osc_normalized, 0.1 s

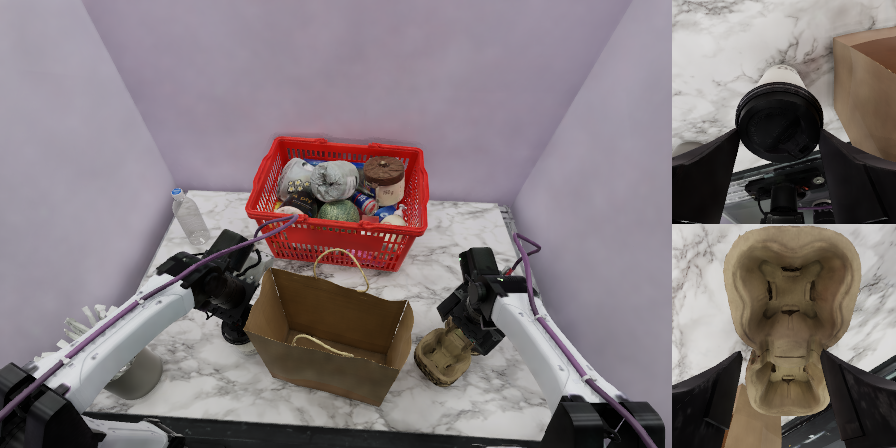R 272 -301 100, 23 -24 -94, -76 -65 -3, 80. L 260 202 133, 28 -11 -95, -37 -93 0, 77. Camera -42 -24 833, 64 3 -76, 5 -100 1

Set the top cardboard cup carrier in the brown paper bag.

[0.001, 0.001, 0.002, -0.001, -0.007, -0.001, -0.86, 0.002, 0.000, 0.011, -0.013, -0.007, 0.000, -0.72]
